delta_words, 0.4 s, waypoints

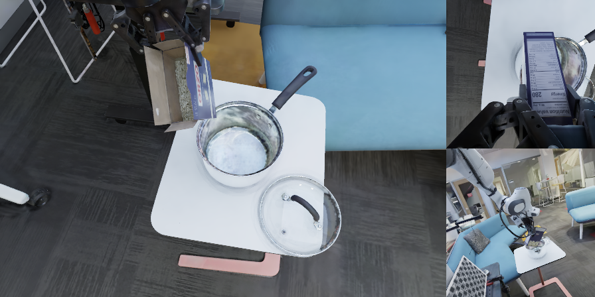R -63 327 323, 23 97 -4, 97 -23 -1, 44. Camera 591, 0 89 45, 100 0 0

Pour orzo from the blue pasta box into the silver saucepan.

R right 57 up 13 away 30 tipaway 14 cw 7 tipright 6 close 41
